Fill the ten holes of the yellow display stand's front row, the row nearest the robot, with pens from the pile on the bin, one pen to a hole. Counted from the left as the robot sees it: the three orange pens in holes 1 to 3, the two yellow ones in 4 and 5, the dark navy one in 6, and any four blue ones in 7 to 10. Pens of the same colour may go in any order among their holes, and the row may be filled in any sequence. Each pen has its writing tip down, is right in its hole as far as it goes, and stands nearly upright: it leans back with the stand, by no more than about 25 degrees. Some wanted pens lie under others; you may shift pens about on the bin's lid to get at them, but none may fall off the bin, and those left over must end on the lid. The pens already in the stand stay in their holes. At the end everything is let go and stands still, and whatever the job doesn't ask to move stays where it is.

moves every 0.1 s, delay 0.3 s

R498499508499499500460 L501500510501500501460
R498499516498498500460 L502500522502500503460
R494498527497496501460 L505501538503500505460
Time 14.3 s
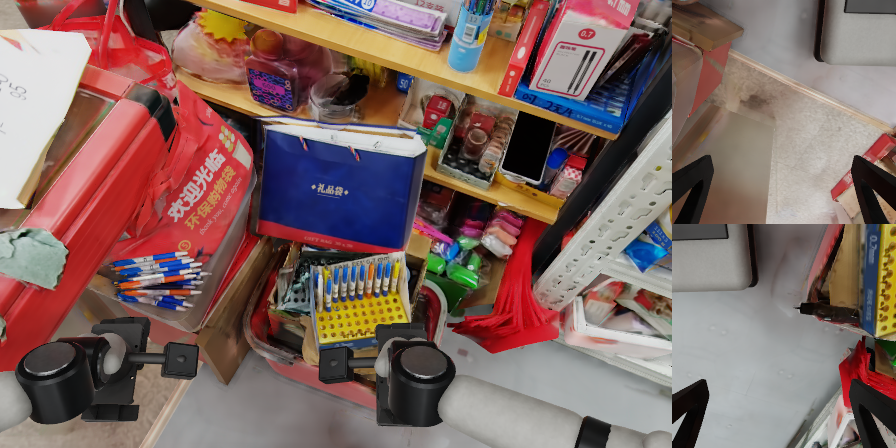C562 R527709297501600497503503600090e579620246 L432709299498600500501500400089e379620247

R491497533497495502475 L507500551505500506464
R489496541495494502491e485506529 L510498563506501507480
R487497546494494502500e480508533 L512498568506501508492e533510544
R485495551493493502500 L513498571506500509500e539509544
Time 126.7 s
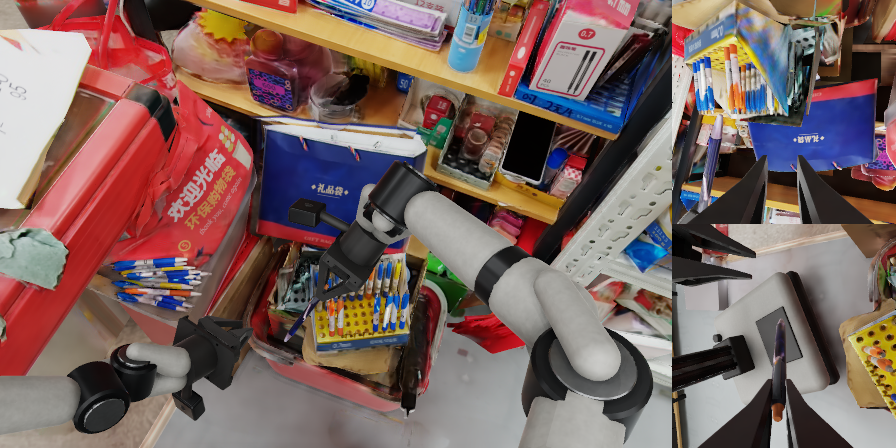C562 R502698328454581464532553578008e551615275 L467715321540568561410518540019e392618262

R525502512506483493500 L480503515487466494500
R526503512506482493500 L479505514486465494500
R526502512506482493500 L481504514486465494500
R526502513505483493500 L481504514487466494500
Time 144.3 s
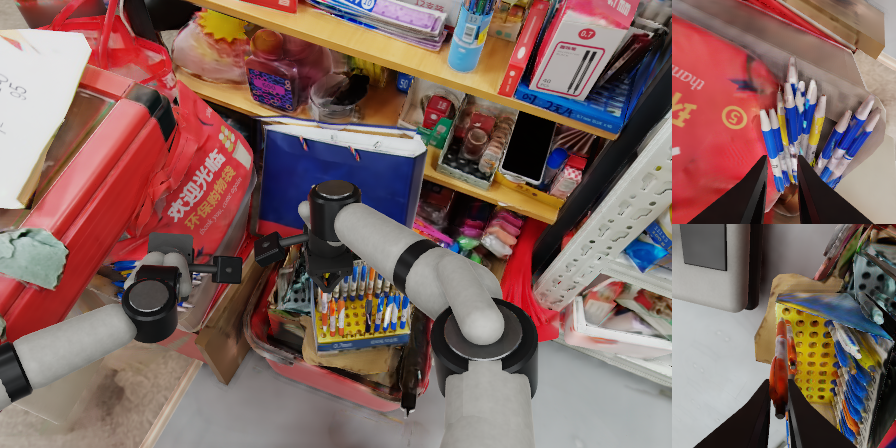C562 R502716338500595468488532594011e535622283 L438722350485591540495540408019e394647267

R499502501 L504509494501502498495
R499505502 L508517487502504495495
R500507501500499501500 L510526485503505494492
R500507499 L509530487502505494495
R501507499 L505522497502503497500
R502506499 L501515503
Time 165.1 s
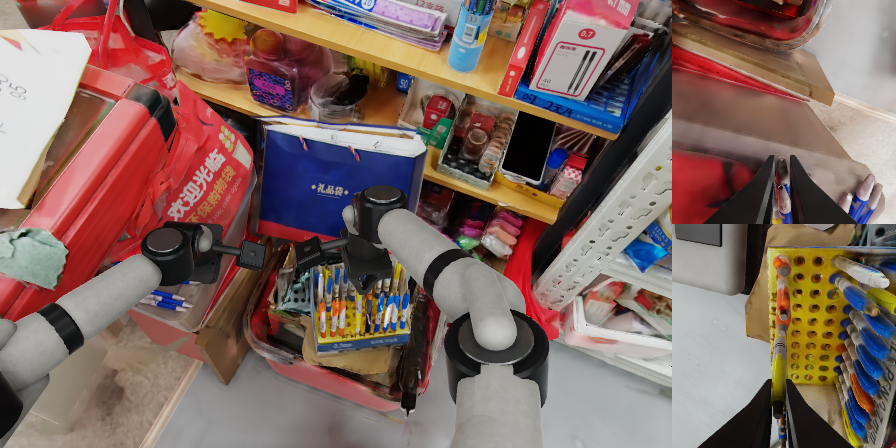C562 R517723339500594466486534593008e539627283 L449736353500600505490505401010e409651277

R501506498
R502511497
R502513495
R501511496
R500505498
R500502499
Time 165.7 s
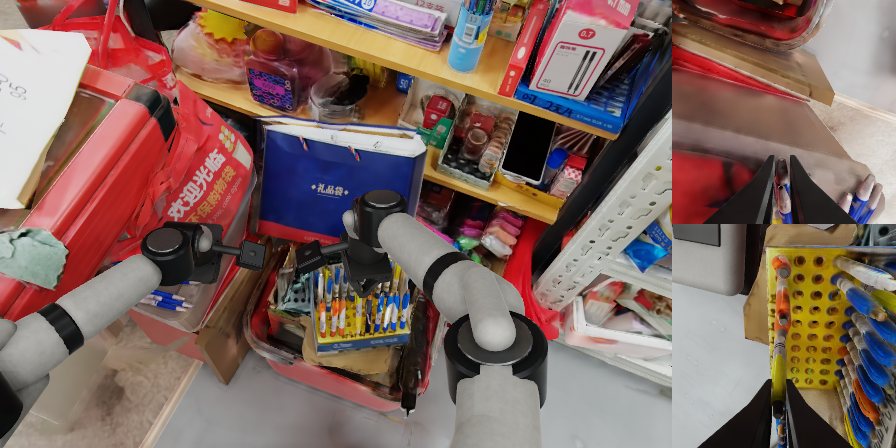C562 R517726338500594466486534593008e539628283 L449736353500600505490505401010e409651277

hold
hold
R500503499 L500500497
R500506498 L500500495
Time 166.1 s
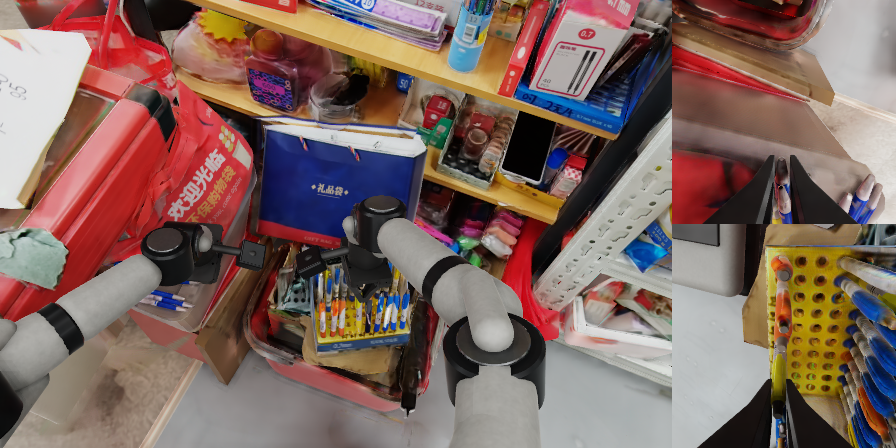C562 R517728338500594466486534593008e539629283 L449736353499600505491505401010e409651277

R500508497 L500500493
R501508496 L500499492
R501507497 L500500491
R501507497 L501501490
R501505498 L502501492
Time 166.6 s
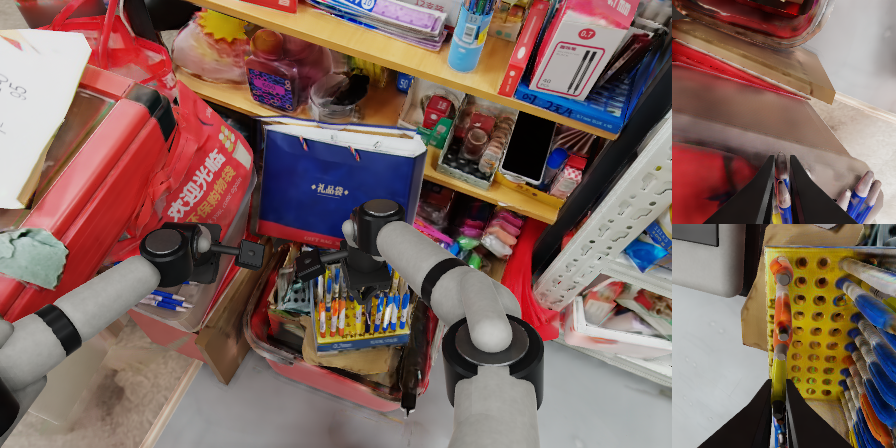C562 R517730337500594466486534593008e539630283 L448736352499600506491506401010e408651277

R501503499 L502502495
L502501496
L502501496
L502501496
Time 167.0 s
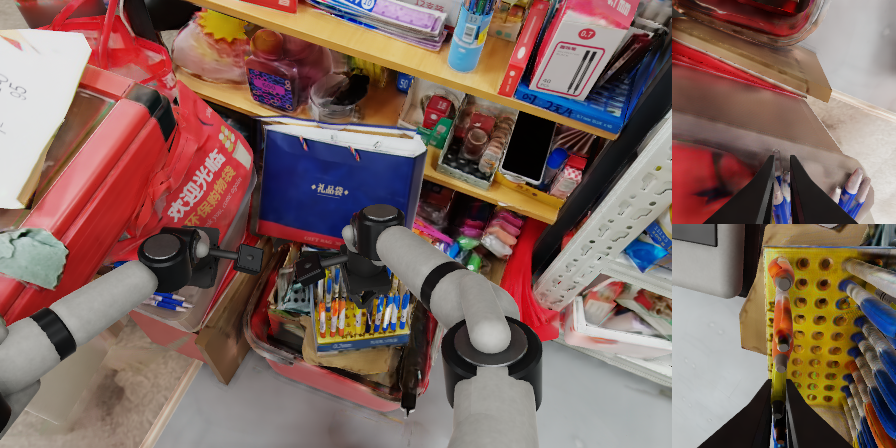C562 R517732337500594466486534593008e539631283 L448735351499600506491506401010e407651276

L502501496
L502501497
L501501498
L501500498
hold
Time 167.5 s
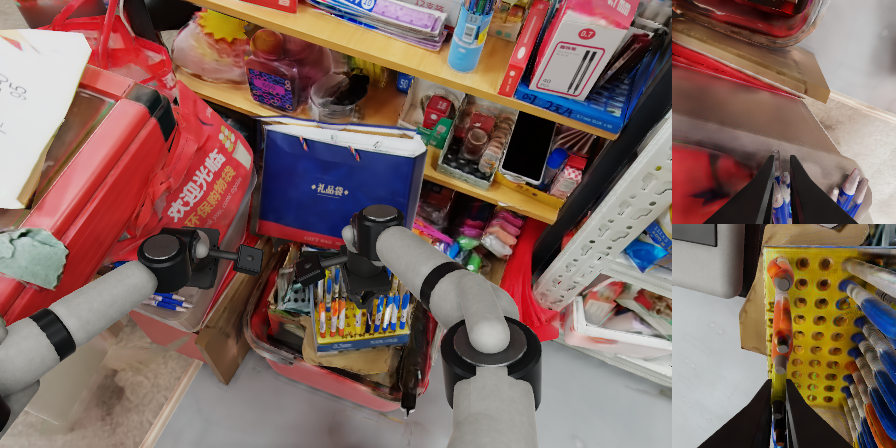C562 R517732337500594466486534593008e539631283 L448736350499600506491506401010e406651276

hold
hold
hold
L500493501
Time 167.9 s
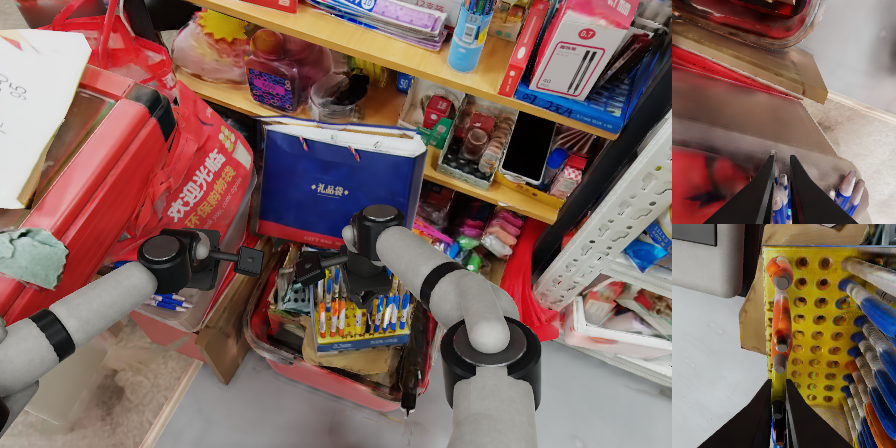C562 R517732337500594466486534593008e539631283 L448736350499600505491505401010e406650276

L500486501
L497479502501499501500
L493475504501497503500
L485470506501495505500
L479467506502493507500
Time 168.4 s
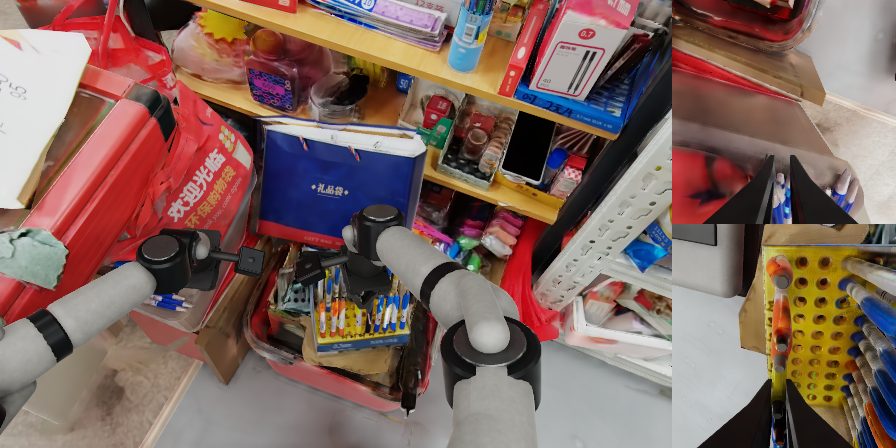C562 R517732337500594466486534593008e539631283 L449733349500600506491506401010e405649276

L476466507503492508500
L478467507502493507500
L484475506502495505500
L488481505502496504500
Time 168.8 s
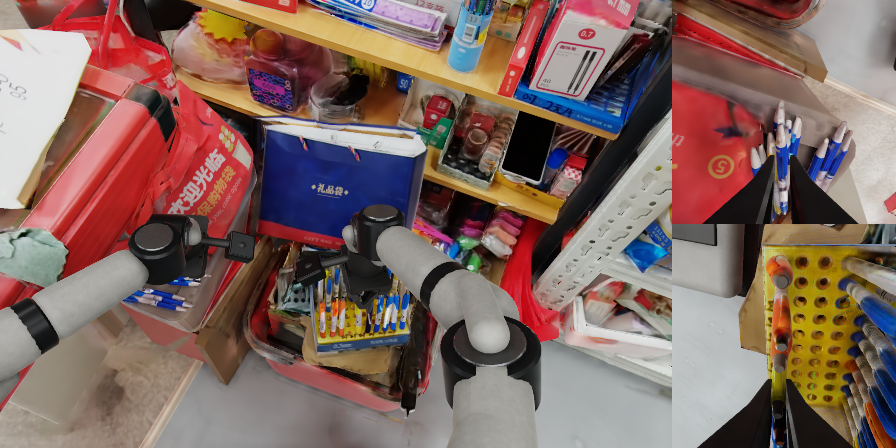C562 R517732337500594466486534593008e539631283 L442722351492599508499507400010e403643276

L493491502500498503500
L496495501
L498496502
L498497502
